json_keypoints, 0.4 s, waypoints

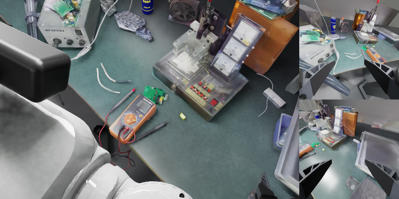R 258 -419 228, 77 29 -57, 36 -93 1, 89. L 271 391 234, 63 -50 -60, -48 -85 20, 90. Camera -3 -201 860, 41 24 -88, 50 -86 0
{"right": {"points": [166.3, -454.2, 296.6, 238.5, -368.6, 227.1, 278.1, -470.4, 228.8]}, "left": {"points": [195.6, 450.1, 305.8, 245.2, 343.8, 245.4, 297.8, 437.5, 223.2]}}

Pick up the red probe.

{"right": {"points": [166.3, -454.2, 296.6, 238.6, -368.6, 227.1, 278.1, -470.3, 228.8]}, "left": {"points": [243.5, 424.3, 301.2, 264.4, 302.9, 253.9, 323.2, 381.7, 205.1]}}
